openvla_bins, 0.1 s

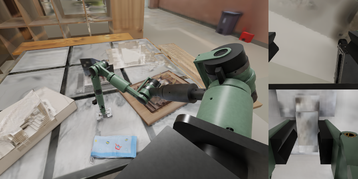R -222 151 914, 0 76 65, -30 -62 72, 26. L -630 470 350, 1 76 65, 73 -45 51, 75. Base. Head -44 40. Camera 757, 0 -76 -65

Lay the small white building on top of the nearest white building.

128 125 124 128 128 128 203 128 128 128 128 128 128 255 128 128 128 128 128
